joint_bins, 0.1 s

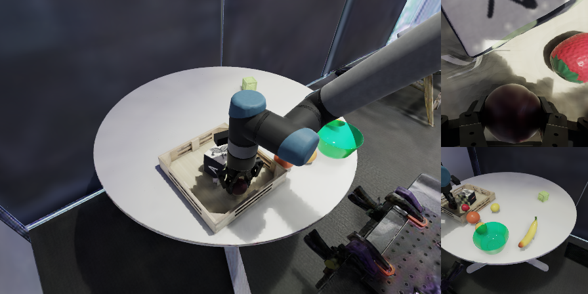R joints -171 -56 111 -145 -90 24, 536 224 36, 0 1 -100, -25 -97 -1, 45. Camera 247 531 606, 55 -45 -70, -63 -78 1

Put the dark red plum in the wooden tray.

128 128 128 128 128 128 38
